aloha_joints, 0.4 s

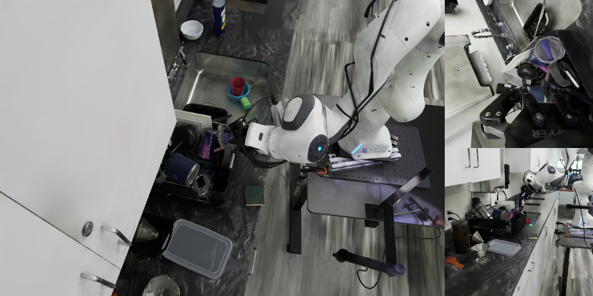R joints 28 -5 10 -136 -66 127 34, 511 211 305, 65 -43 -62, -41 49 -77, 36. Camera 472 771 1187, 6 -50 -86, -99 -12 0
[0.492, -0.092, 0.175, -2.366, -1.147, 2.212, 0.599, 0.41]

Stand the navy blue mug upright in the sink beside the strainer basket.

[0.547, 0.067, 0.239, -2.232, -1.303, 2.088, 0.669, 0.40]
